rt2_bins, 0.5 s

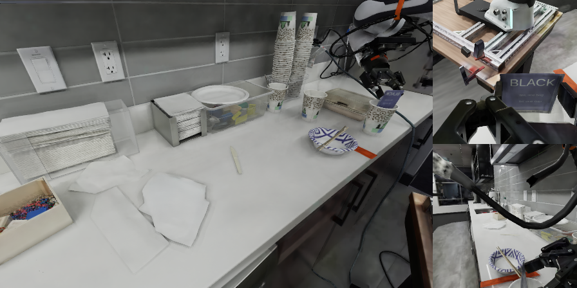R 266 -417 151, -50 69 -52, 81 59 0, 66. Camera 395 498 405, 45 -70 -55, -84 -54 0

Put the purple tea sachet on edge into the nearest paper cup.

0 128 128 125 128 128 128 98
